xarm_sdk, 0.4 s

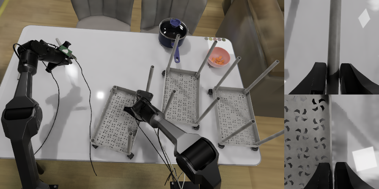R 357 -50 61, 23 -5 -97, -23 -97 -1, 2. L 576 303 143, 49 -31 -81, 59 -57 57, 13. Camera -3 -2 919, 48 -4 -88, 5 -100 8
right.set_servo_cartesian([356.9, -50.4, 61.3, -179.7, -13.8, -13.4])
right.set_gripper_position(23)
left.set_servo_cartesian([576.1, 302.6, 142.5, 145.0, -5.7, 49.8])
left.set_gripper_position(120)

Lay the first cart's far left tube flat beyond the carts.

right.set_servo_cartesian([354.1, -53.2, 56.5, -181.6, -12.7, -13.0])
right.set_gripper_position(0)
left.set_servo_cartesian([589.7, 351.0, 119.5, 151.9, -18.7, 41.0])
left.set_gripper_position(0)
